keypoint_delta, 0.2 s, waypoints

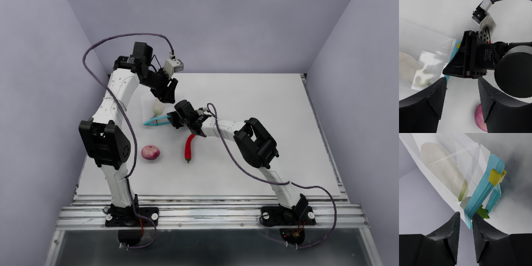R -141 797 562, -44 59 68, 13 79 -60, 18. L -120 641 547, 59 75 30, 55 -10 -83, 45. Camera 856, 0 86 50, 100 0 0

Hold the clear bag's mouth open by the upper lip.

R501502500501515488497486511 L500501501502500494498500503
